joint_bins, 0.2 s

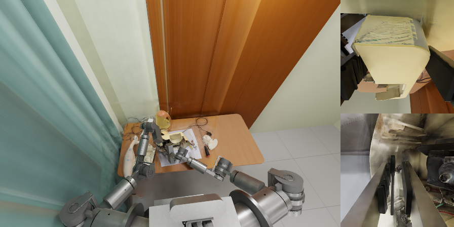R joints 141 -102 -133 -37 -6 53 -38, 567 78 34, 66 26 -70, 71 6 70, 13. L joints 25 111 -110 -45 8 95 -120, 626 91 162, 7 -50 -86, 99 14 0, 55. Camera -58 69 1350, 63 -4 -77, -10 -99 -3

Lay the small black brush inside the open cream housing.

126 129 128 122 128 132 128 31 128 128 128 128 128 128 128 120
